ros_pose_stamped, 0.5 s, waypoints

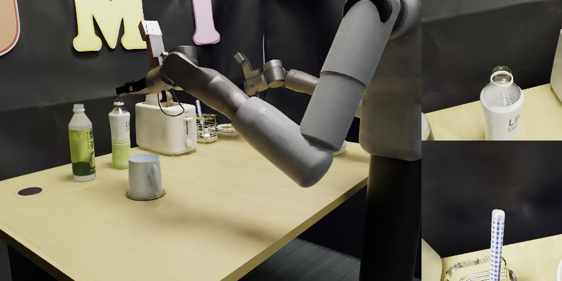R 709 -167 154, 88 19 -43, 2 -93 -36, 41. L 573 343 249, 93 -25 -28, -27 -96 -2, 70. Camera -284 1019 377, 64 -73 -24, -76 -65 -1
right_pose: {position: {x: 0.7087, y: -0.1672, z: 0.1544}, orientation: {x: -0.842, y: 0.085, z: -0.506, w: 0.166}}
right_gripper: {position: 0.0407}
left_pose: {position: {x: 0.5727, y: 0.3426, z: 0.2489}, orientation: {x: 0.792, y: -0.114, z: 0.595, w: 0.071}}
left_gripper: {position: 0.0702}

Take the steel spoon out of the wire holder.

right_pose: {position: {x: 0.7181, y: -0.1626, z: 0.1496}, orientation: {x: -0.842, y: 0.087, z: -0.506, w: 0.168}}
right_gripper: {position: 0.0400}
